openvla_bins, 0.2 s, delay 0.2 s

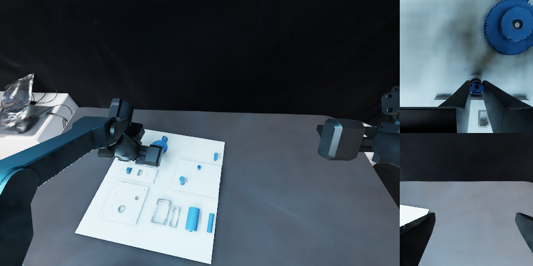R 282 -6 328, -3 -27 96, 100 3 4, 86. L -206 85 575, 2 38 93, 98 15 -9, 10. Camera 557, 2 -59 -81

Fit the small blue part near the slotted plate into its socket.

128 128 128 128 128 128 255 128 129 128 127 128 128 66
